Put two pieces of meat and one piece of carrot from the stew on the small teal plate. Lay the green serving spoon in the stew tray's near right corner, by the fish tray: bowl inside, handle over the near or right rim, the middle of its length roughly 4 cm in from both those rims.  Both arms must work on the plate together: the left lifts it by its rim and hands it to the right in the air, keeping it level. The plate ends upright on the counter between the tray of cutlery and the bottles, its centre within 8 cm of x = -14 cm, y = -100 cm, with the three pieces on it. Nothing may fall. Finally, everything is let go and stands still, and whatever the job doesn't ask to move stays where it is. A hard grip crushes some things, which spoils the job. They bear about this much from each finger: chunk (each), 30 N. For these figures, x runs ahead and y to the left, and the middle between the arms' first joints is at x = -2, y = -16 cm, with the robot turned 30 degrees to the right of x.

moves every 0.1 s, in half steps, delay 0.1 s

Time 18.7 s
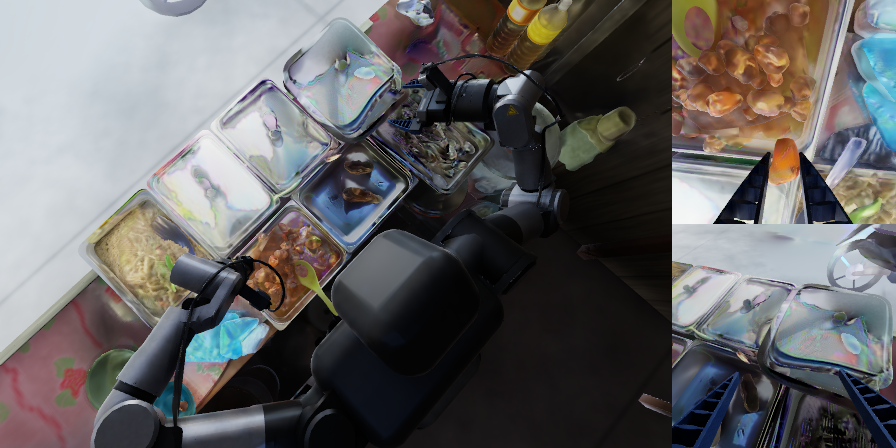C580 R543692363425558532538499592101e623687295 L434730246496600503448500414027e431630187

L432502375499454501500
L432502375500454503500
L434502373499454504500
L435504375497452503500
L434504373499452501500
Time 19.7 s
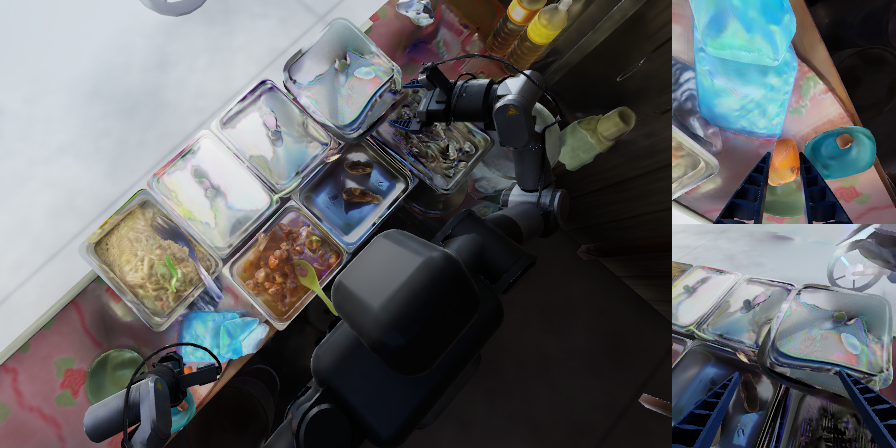C580 R543692363425558532538499592101e623687295 L398731182491599496530499405027e445630146

L438526380499460504500
L441540386499468501500
L451556399497478500500
L457564416499486501500
L475554442499492499500
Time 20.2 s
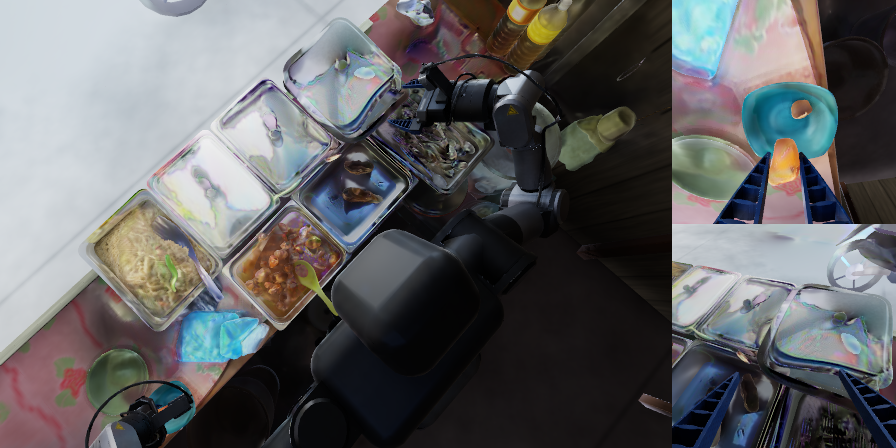C580 R543692363425558532538499592101e623687295 L385741158490599494552501415027e444632146

L487536462
L494518486
L499506493
hold
hold
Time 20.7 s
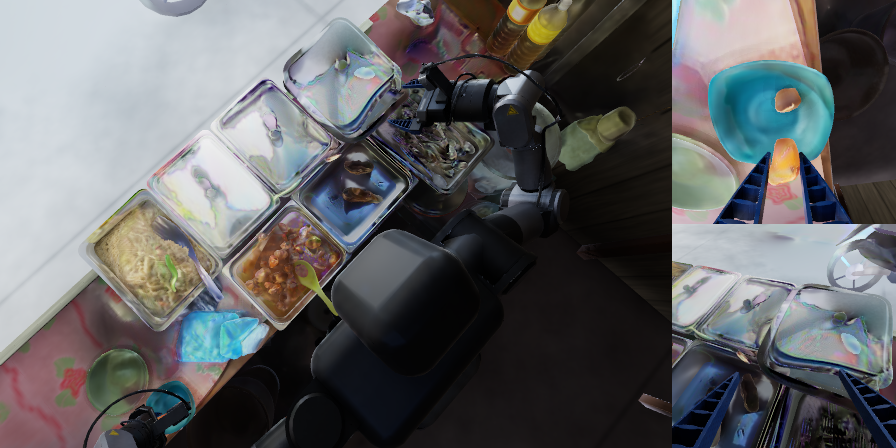C580 R543692363425558532538499592101e623687295 L382747151491599493555499416027e439635151

hold
L499512499
L497524497
L497540494
L496550493
L499542493
